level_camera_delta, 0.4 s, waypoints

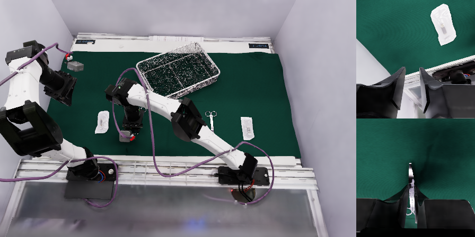R -179 848 405, 0 97 -25, -100 1 5, 9. L -442 707 436, 8 98 17, 91 0 -42, 28. Camera 869, 0 89 45, 100 0 0

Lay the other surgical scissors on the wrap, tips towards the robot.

R499499502501500500491 L500500501500500500501
